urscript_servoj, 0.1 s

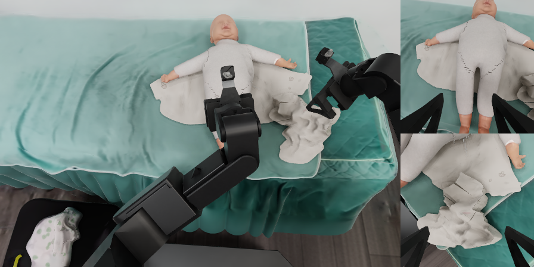R joints -52 34 37 -64 -56 38 76, 570 -246 154, 27 33 -90, 78 -63 0, 99. L joints 37 5 -49 86 -16 58 -89, 517 7 188, 73 15 -66, 21 -98 0, 62. Camera 189 19 738, 40 7 -91, 7 -100 -5
servoj([-0.8993, 0.5952, 0.6500, -1.1252, -0.9784, 0.6593, 1.3197]) # right
rq_move(2) # right
servoj([0.6517, 0.0867, -0.8617, 1.4990, -0.2810, 1.0160, -1.5521]) # left
rq_move(97) # left

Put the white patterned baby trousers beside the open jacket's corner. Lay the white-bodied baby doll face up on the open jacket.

halt
